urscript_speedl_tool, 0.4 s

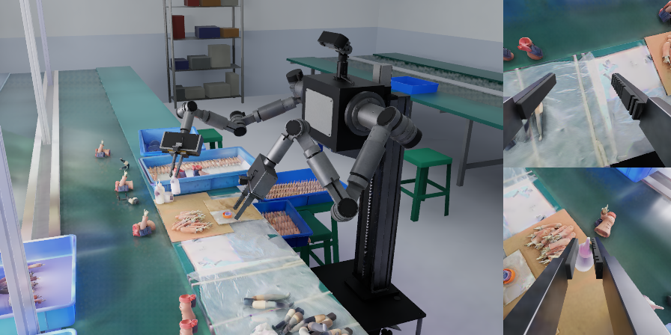R -307 692 1821, -18 73 -66, -97 -1 25, 16. L -43 640 1369, -54 84 -4, -9 -1 100, 62. Camera 869, 0 34 94, 100 0 0

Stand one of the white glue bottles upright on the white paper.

speedl(in_tool([0.125, -0.128, 0.213, -0.02, 0.01, 0.08]), a=5) # right
rq_move(255) # right
speedl(in_tool([0.000, 0.000, 0.000, 0.00, 0.00, 0.00]), a=5) # left
rq_move(86) # left
